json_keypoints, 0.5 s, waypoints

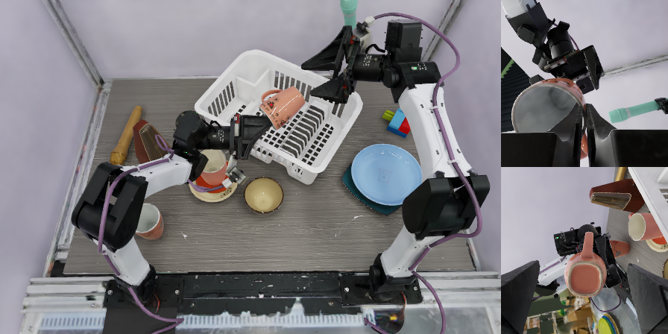R 391 -123 364, 38 89 -27, 6 -31 -95, 89. L 323 -30 292, -10 -99 10, 44 -13 -89, 5. Camera -166 8 944, 50 2 -87, -1 -100 -2
{"right": {"points": [345.4, -229.0, 396.3, 388.0, -105.8, 415.8, 394.0, -139.7, 312.4]}, "left": {"points": [334.4, 88.7, 280.4, 328.2, -31.8, 281.0, 317.2, -28.5, 303.5]}}

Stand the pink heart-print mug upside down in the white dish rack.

{"right": {"points": [314.6, -200.1, 386.0, 362.4, -78.6, 403.7, 368.4, -114.9, 301.1]}, "left": {"points": [334.4, 88.6, 280.4, 327.0, -31.6, 283.4, 318.3, -28.9, 301.1]}}
